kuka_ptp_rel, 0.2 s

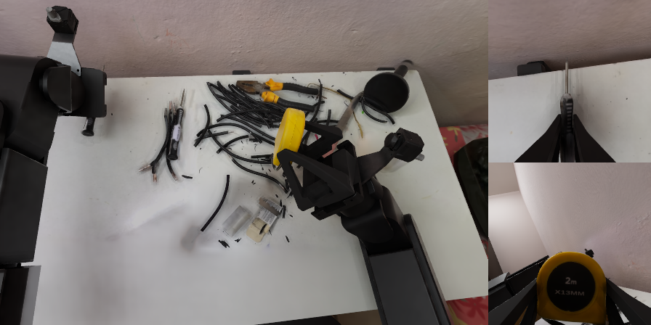R joints -15 -4 -3 -67 -43 66 12, 464 -17 162, 48 75 45, 86 -30 -42, 62. L joints 39 -15 -13 57 20 -5 -64, 618 266 35, 49 -6 -87, -13 -99 0, 12. Camera 329 79 459, 34 -12 -93, -9 -99 10

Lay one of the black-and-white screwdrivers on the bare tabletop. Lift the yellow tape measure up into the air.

R: GRIP(21.6)
L: PTP_REL {A1 -0.12, A2 0.12, A3 -0.03, A4 -1.15, A5 -0.15, A6 -0.12, A7 1.24}
L: GRIP(0.0)
